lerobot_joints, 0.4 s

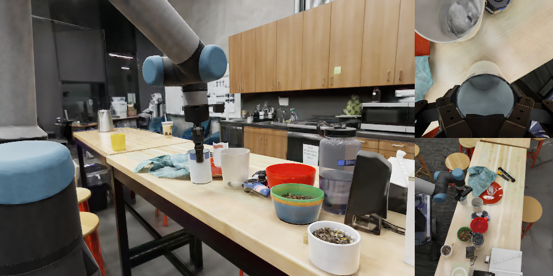R joints -186 -85 121 -126 -90 43, 468 87 121, 0 0 -100, -75 -66 0, 68. Camera -105 -403 291, 77 61 -15, 62 -79 -5
{"j1.pos": -185.8, "j2.pos": -84.8, "j3.pos": 120.6, "j4.pos": -125.9, "j5.pos": -90.1, "j6.pos": 42.8, "grip.pos": 80}

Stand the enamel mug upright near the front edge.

{"j1.pos": -185.7, "j2.pos": -81.8, "j3.pos": 122.7, "j4.pos": -130.6, "j5.pos": -90.1, "j6.pos": 42.9, "grip.pos": 33}
